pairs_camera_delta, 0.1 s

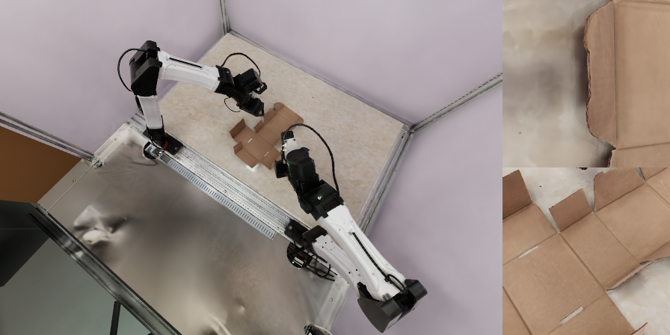R 112 -49 654, -19 -56 81, 97 -22 7, 0. L 27 -258 850, 49 18 85, 71 49 -51, 56. Camera 819, 0 -30 -96

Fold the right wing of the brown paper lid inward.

R: position x=+0 y=+0 z=+0 rotation rx=+0.1 ry=-0.1 rz=+0.0 | L: position x=+22 y=-10 z=+5 rotation rx=+1.5 ry=+2.2 rz=-1.7 grip=+1
